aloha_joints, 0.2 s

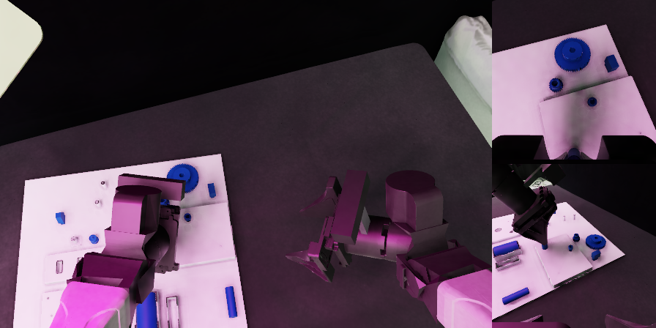R joints -4 79 38 2 -49 -32, 335 -159 108, 56 72 -42, 79 -61 0, 73. L joints -26 109 73 -20 0 0, 399 58 50, 52 -25 -82, -43 -90 0, 14. Camera 158 -2 769, 44 -15 -89, -32 -95 1
[-0.449, 1.902, 1.281, -0.342, -0.003, 0.001, 0.18, -0.066, 1.377, 0.668, 0.027, -0.856, -0.555, 0.99]

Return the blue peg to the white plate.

[-0.441, 1.894, 1.256, -0.315, 0.016, 0.008, 0.00, -0.066, 1.377, 0.668, 0.027, -0.856, -0.555, 1.00]
